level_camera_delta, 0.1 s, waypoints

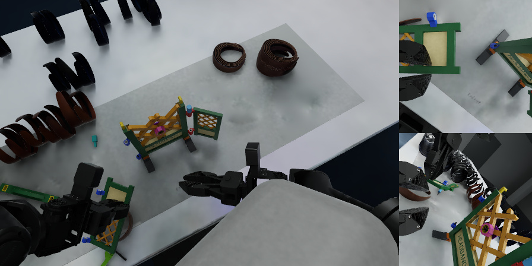R -42 683 131, -93 32 19, 36 66 66, 26. L -222 729 69, 26 93 27, 92 -16 -35, 14. Camera 872, 0 93 38, 100 0 0

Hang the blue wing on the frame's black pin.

R493508490497501501501 L512493511502499498486
